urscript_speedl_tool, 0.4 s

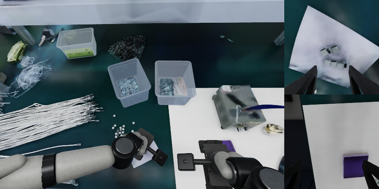R 189 520 25, -2 100 -5, 4 5 100, 89. L -27 638 106, 1 100 0, -57 0 -82, 47. Camera 669, -3 87 49, 100 3 0

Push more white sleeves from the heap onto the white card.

speedl(in_tool([0.000, 0.000, 0.000, 0.00, 0.00, 0.00]), a=5) # right
rq_move(2) # right
speedl(in_tool([-0.115, 0.046, -0.110, 0.01, -0.01, -0.28]), a=5) # left
rq_move(121) # left
